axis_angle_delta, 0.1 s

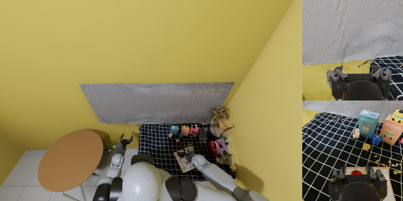R 358 -301 64, 60 23 -77, 35 -94 -1, 58. L 536 207 77, 95 -13 -30, -14 -99 0, 90. Camera -112 -43 1232, 70 0 -71, -2 -100 -2

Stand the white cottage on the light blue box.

right position: 5.8 1.5 0.9; rotation: -0.20 -0.17 0.97 2.7; gripper: 5.0
